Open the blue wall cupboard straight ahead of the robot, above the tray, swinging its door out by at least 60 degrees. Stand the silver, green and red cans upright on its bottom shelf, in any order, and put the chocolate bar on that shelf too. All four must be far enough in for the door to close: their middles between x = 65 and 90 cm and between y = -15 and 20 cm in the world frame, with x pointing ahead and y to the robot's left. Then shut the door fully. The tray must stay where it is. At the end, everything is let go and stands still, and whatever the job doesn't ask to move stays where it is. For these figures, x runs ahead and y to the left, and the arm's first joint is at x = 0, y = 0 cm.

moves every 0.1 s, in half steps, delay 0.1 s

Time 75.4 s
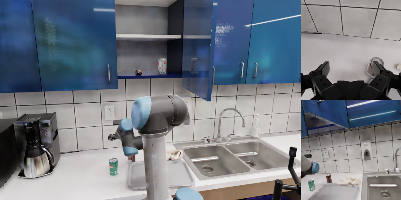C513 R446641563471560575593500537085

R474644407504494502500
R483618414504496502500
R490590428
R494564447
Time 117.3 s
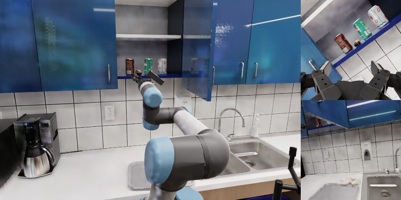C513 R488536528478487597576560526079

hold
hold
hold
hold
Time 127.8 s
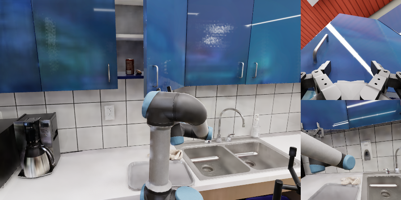C513 R517543520476405522568499574079

R461500526496514498500
R461500528496516498500
R461500530496516500500
R459500530496516500500
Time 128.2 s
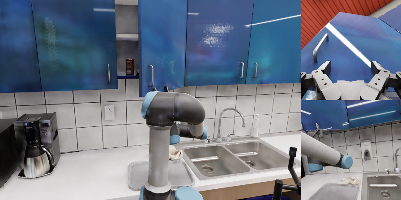C513 R512544523476406524572499569079

R463500528496514500500
R463500530496514500500
R465500530496516498500
R464500532496516498500
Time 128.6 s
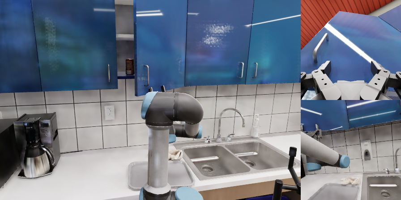C513 R508544526477406527576500565079

R464500534496516498500
R462500534496516500500
R466500533496514500500
R466500535496516500500
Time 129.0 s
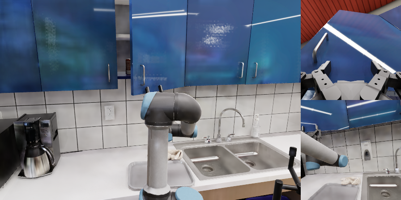C513 R504543530478407529581499559079

R466500535496516500500
R466500537496516500500
R466500539496516498500
R466500539494516497500
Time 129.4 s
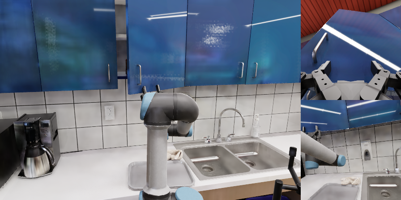C513 R500543534479407531584500554079

R470500535494514497500
R470502537494514499500
R472502537496516500500
R471502541496516500500
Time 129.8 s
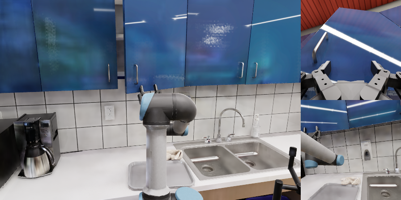C513 R496543538480408534588499548079

R471502541496516500500
R469502543494516499500
R472502539494516499500
R474500539494516499500
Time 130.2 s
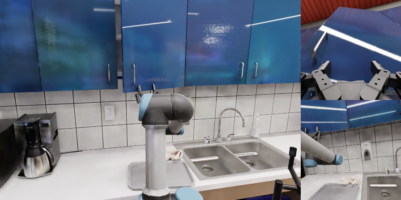C513 R493543543483409536591500542079

R473500541494516499500
R475500544496516500500
R475502546496516500500
R475502546496516500500
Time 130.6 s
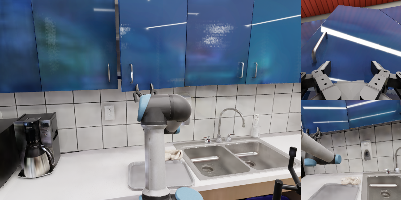C513 R490543547485409539593500536079

R477502542496514500500
R477502542494514499500
R479502542494516499500
R479502542494516499500
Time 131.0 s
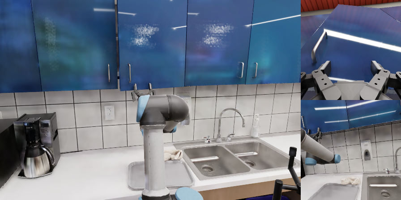C513 R488543552487410541595500530079

R481502542494514499500
R482502540496514500500
R484502536496512500500
R484502533496512500500
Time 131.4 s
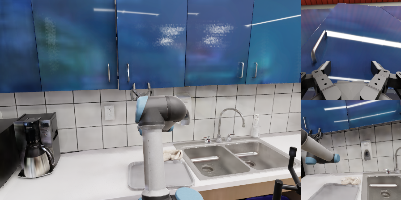C513 R486543557489410543597500524079

R487502527496510500500
R489502525496508500500
R489502523496508500500
R489502523496506500500
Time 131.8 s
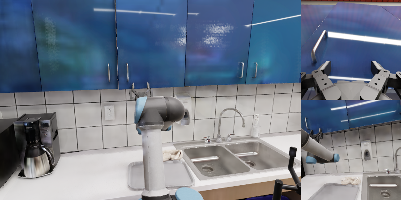C513 R485543561491411544598500520079

R492502521496506500500
R492502517
R492502515
R493502513498504500500
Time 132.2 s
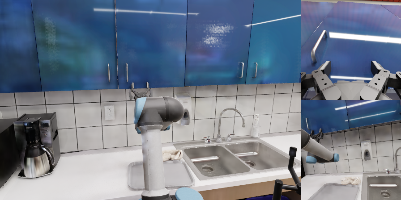C513 R484543563492411545598500518079

R493504511
R495504511
R495502510
R495502508498502500500
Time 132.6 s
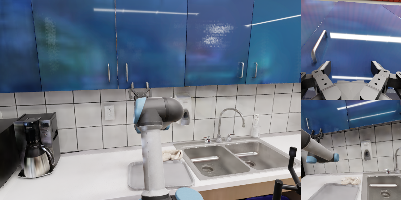C513 R483543564492411545599500516079

R495502508
R496502504
R498502502
R499496494
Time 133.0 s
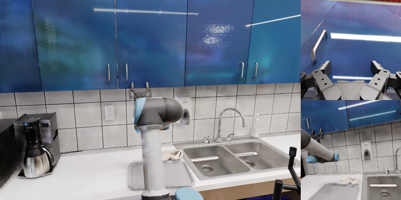C513 R483543565493411546599500516079

R499488488
R499488488
R500486486
R499486488
R499488488
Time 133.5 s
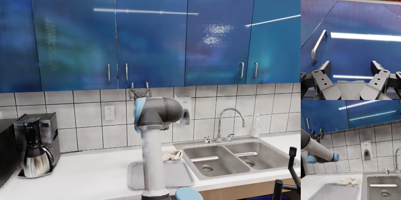C513 R483543565492412546599500516079

R501488488
R501488488
R501488490
R499490492
R499494494
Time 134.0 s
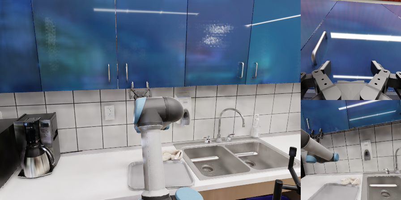C513 R483542564493412546599500516079

hold
hold
hold
R500504502
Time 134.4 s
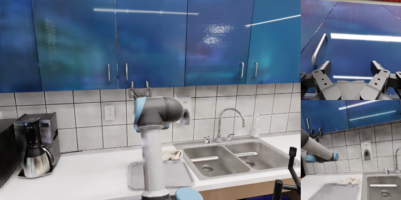C513 R483541563493412546599500516079

R502504504
R502502502
R500502502
R500502502
R500502504
R500502504
R497504492496500500500
R490506465486496498500
R481514430476492495500
R477520393466488494500
R478528373463488492500
R480530383466488494500
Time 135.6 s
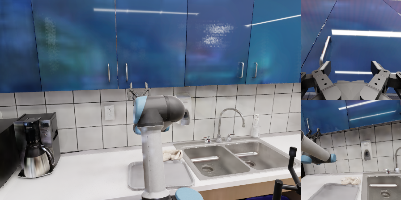C513 R481543556490416553598500518079

R487524412476492495500
R492516443486494497500
R497508468492496499500
R498502482
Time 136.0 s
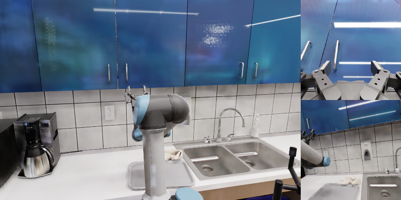C513 R480546545486423562598500522079

R499498490
R499498494
R500498496
hold
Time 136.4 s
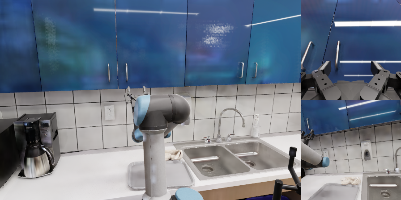C513 R479547544486424563597500523079

hold
hold
hold
hold
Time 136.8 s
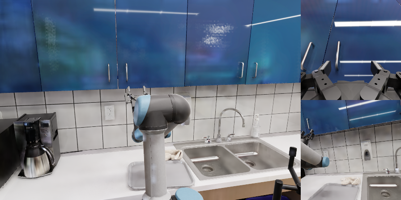C513 R479547543486424563597500523079

hold
hold
hold
hold
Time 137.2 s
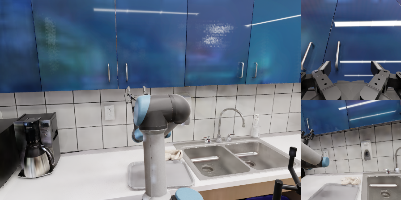C513 R479547543486424563597500523079

hold
hold
hold
hold
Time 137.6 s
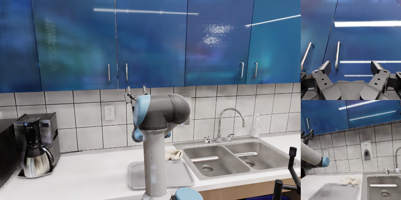C513 R479546543486423563597500523079

done
